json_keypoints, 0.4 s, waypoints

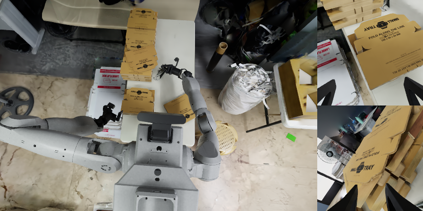R 732 9 180, 40 91 -13, 55 -35 -76, 37. L 338 324 212, 72 -33 -60, -41 -91 0, 90. Camera -5 6 1470, 30 1 -95, 8 -100 1
{"right": {"points": [683.7, -99.7, 195.5, 716.2, 19.1, 201.6, 747.3, -0.8, 158.5]}, "left": {"points": [250.8, 363.4, 284.3, 314.9, 273.7, 212.0, 360.4, 373.4, 211.5]}}

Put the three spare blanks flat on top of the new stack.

{"right": {"points": [691.7, -77.6, 167.3, 735.7, 35.5, 189.1, 746.9, 27.6, 134.5]}, "left": {"points": [250.5, 363.5, 284.4, 314.5, 273.4, 212.1, 360.1, 373.5, 211.5]}}
